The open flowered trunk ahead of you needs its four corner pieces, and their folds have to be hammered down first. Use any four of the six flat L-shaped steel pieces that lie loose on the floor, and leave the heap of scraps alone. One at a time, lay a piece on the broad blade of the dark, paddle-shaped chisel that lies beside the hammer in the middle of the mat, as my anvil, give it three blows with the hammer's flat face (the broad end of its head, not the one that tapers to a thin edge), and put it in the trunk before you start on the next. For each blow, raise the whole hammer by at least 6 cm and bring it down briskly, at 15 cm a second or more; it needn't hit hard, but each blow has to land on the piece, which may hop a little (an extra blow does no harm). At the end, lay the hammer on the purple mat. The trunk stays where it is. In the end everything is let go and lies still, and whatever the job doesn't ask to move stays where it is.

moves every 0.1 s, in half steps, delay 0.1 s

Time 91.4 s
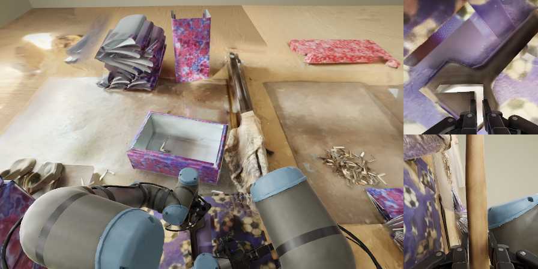C547 R570712309593500536506401484027 L487742340495598483439484422012

L500504498
L500504498
L500506498
L498506498
L499508496
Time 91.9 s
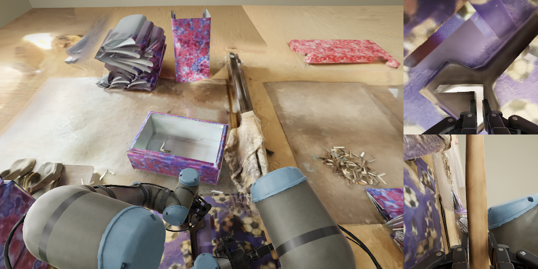C547 R570712309593500536506401484027 L487743340495598483439484422012

L499506496
L498506498
L498506498
L498506498
hold
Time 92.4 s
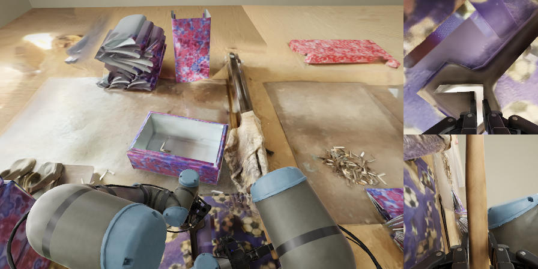C547 R570712309593500536506401484027 L487744340495598483439484422012

hold
hold
L500500500500498500519
L500500500500498500519
L500498500500498500519
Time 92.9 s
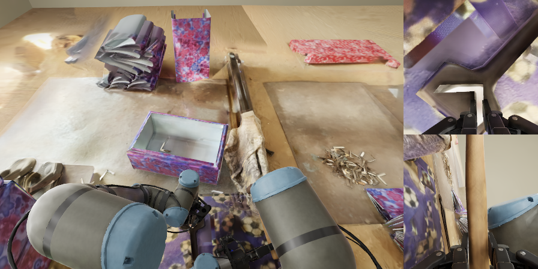C547 R570712309593500536506401484027 L487744340495598483440484422017

L500498500500500500508
L500488502
L501476504
L501468508
L503468508
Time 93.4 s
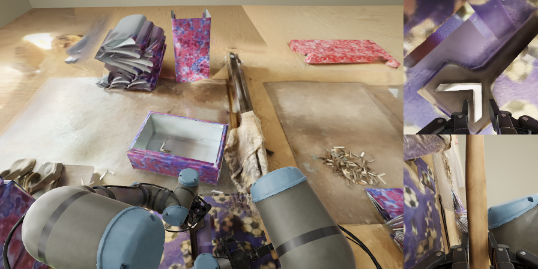C547 R570712309593500536506401484027 L487742340495598483440484422030

L503468506
L503466506
L501478504
L501490504
hold
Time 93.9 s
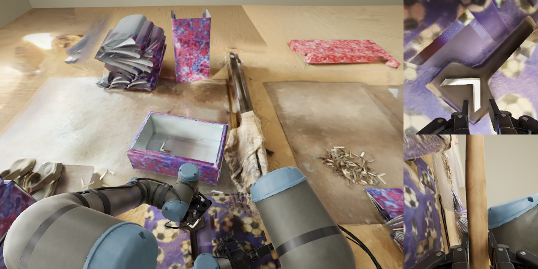C547 R570712309593500536506401484027 L487736341495598483440484422030

hold
L488488501502500500500
L452466496508500497500
L409444483515500494500
L383438469519498492500
L384450457521498495500
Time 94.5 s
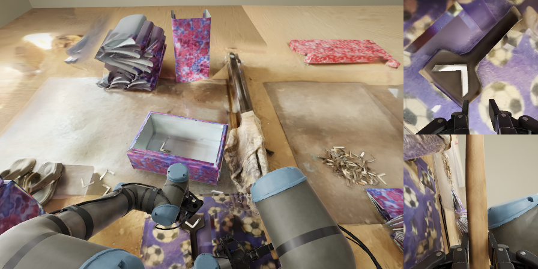C547 R570712309593500536506401484027 L476729339498599489439490421030

L405468456519498496500
L440486466514500498500
L474496485506500499500
L495500495
hold
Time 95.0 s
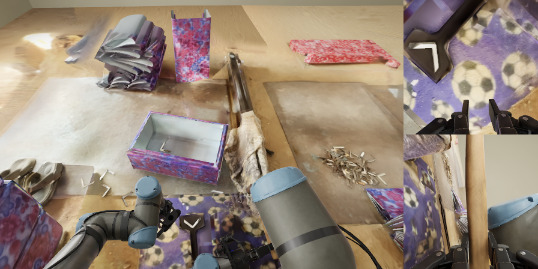C547 R570712309593500536506401484027 L460723332500600500440500420030

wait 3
R488498502498490500490
R453494508494466499490
R406488507490438499490
R368482496486418496490
R354480476487412492490
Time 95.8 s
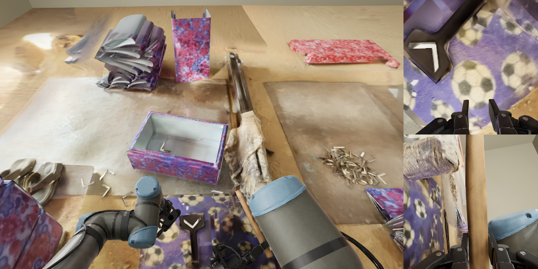C547 R560711310581501558508401490027 L460723332500600500440500420030

R364480461489420493490
R406486462495446495490
R456492478498476498490
R489498495500494498490
hold
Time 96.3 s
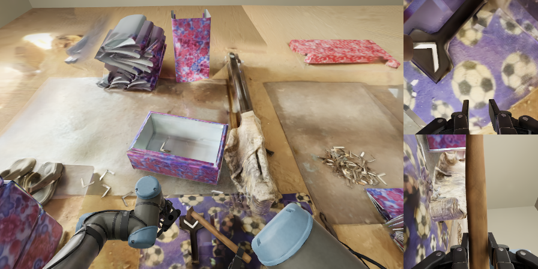C547 R538708304548502588507400499027 L460723332500600500440500420030

hold
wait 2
R500512500505500511490
R502524500511500522490
R502522500510500519490
R502522500510500519490
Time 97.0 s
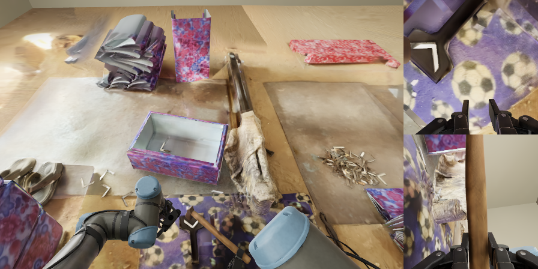C547 R538710304547502588514401495027 L460723332500600500440500420030

R502524500511500522490
R504532500516502530490
R504532500516502530490
R502522500510500519490
R502522500510500517490
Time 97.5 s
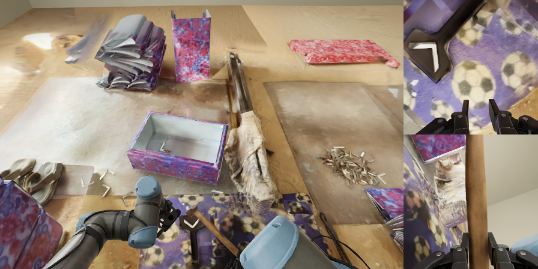C547 R538716304547503588533407485027 L460723332500600500440500420030

R502524500511500522490
R504532502516502530490
R504532502516502530490
R502522500510500519490
R500520500510500517490
